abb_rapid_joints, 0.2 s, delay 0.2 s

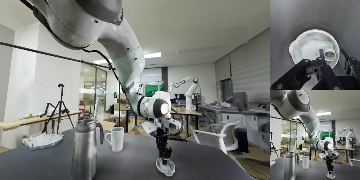R joints -15 58 -3 -83 5 140 37, 675 -211 24, 0 0 -100, 85 53 0, 29. Camera 189 -275 343, 90 42 8, 42 -91 1
MoveAbsJ [-14.7,58.1,-3.2,-82.5,5.0,139.7,37.5], vmax, fine, tool0;
g_MoveTo 29.2;

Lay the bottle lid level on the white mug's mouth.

MoveAbsJ [-14.7,57.0,-3.2,-82.7,4.9,138.6,37.4], vmax, fine, tool0;
g_MoveTo 0.3;
